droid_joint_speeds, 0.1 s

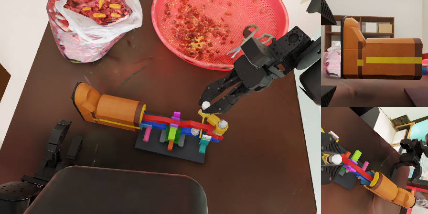R joints -61 -62 62 -101 -33 9 85, 399 -137 197, -30 63 -71, 90 43 0, 20. L joints -43 75 -112 -145 -6 67 65, 354 224 117, 99 -14 0, 0 0 -100, 108. Camera 73 -45 819, 45 4 -89, 9 -100 0

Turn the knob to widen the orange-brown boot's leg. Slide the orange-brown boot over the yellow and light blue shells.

[0.00, 0.00, 0.00, 0.00, 0.00, -0.01, 0.00, 0.90, 0.00, 0.00, 0.00, 0.00, 0.00, 0.00, 0.00, 0.00]
